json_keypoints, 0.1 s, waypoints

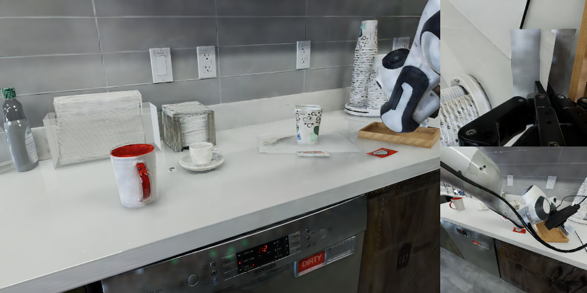R 713 -580 29, 34 -70 -63, -25 58 -78, 3. Camera 49 390 283, 88 -37 -30, -40 -91 -5
{"arm": {"points": [672.3, -496.1, 104.2, 716.1, -586.4, 37.5, 710.5, -573.1, 19.7]}}

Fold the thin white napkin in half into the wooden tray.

{"arm": {"points": [647.5, -452.7, 111.1, 689.2, -542.0, 41.8, 684.2, -530.1, 26.4]}}
